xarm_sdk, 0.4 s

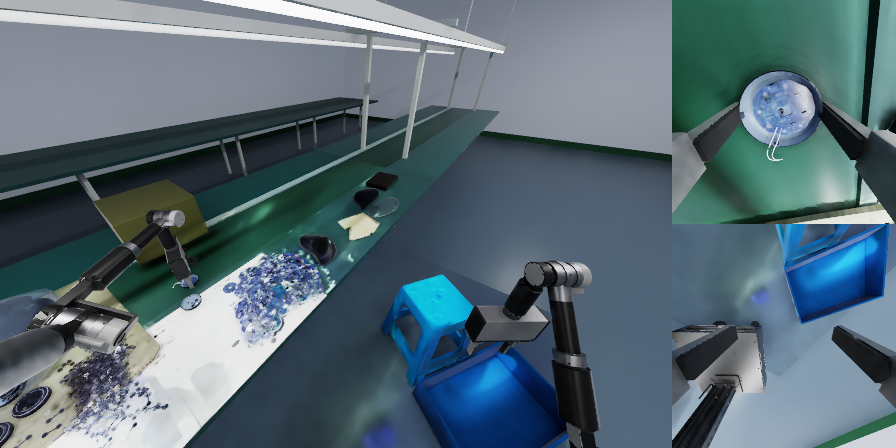R 452 -412 55, -2 -1 -100, 0 -100 1, 82. L 743 580 6, 0 0 -100, -79 -61 0, 64. Base. Camera 138 -1 700, 82 0 -58, 0 -100 0
right.set_servo_cartesian([452.4, -411.5, 54.7, 179.7, 1.4, 0.2])
right.set_gripper_position(847)
left.set_servo_cartesian([743.5, 579.9, 5.8, -179.8, 0.0, -52.6])
left.set_gripper_position(661)
base.move(0.0, 0.0, 0.0)

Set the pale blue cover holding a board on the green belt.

right.set_servo_cartesian([452.6, -411.6, 54.7, 179.7, 1.3, 0.2])
left.set_servo_cartesian([743.6, 579.9, 5.8, -179.8, 0.0, -53.1])
left.set_gripper_position(827)
base.move(-0.1, 0.0, 0.0)
